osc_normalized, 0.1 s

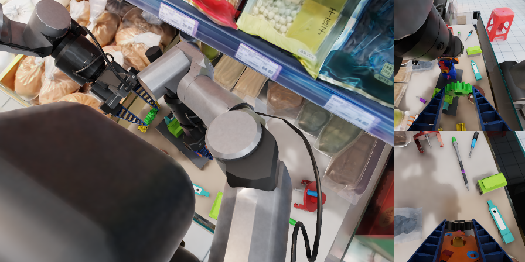R 323 -36 105, -10 -53 -84, -98 18 1, 42. L 284 137 204, 3 -83 -56, -100 0 -5, 43. Camera 112 -112 886, 28 18 -94, 54 -84 0

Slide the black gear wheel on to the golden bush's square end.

[0.000, -0.013, 0.003, -0.009, 0.007, 0.000, 1.00, 0.000, 0.000, 0.000, 0.000, 0.000, 0.000, 1.00]
